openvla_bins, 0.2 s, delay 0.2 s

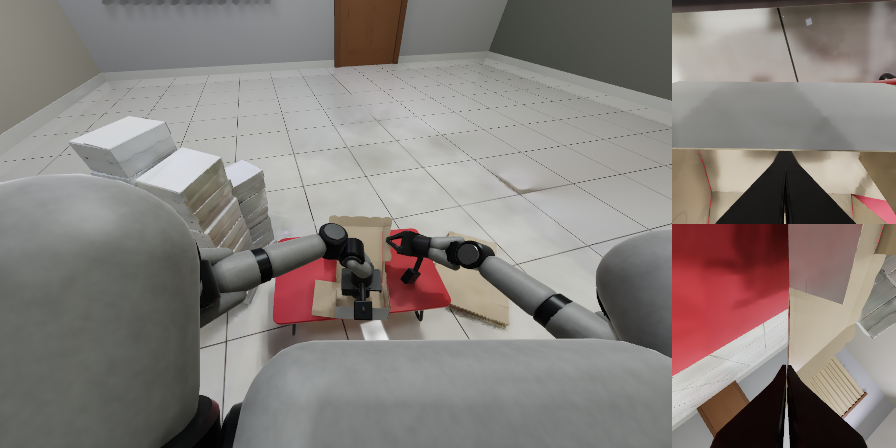R 164 50 717, -66 -10 75, -72 -20 -66, 1. L 65 208 666, 0 75 67, -100 -3 3, 0. Base. Camera 633, 0 -70 -71

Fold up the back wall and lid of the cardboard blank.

128 129 121 142 128 128 1 128 128 128 128 128 128 0 128 128 128
